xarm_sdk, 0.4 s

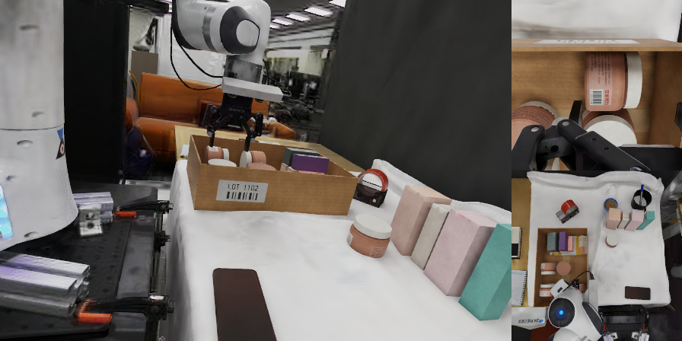R 351 273 151, -3 -1 -100, -100 0 3, 89. Camera 183 -450 347, 31 90 -31, 95 -27 19
arm.set_servo_cartesian([350.6, 272.6, 151.3, 178.6, -0.7, -90.1])
arm.set_gripper_position(850)

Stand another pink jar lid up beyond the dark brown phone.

arm.set_servo_cartesian([357.3, 275.1, 149.4, 180.0, -0.1, -89.6])
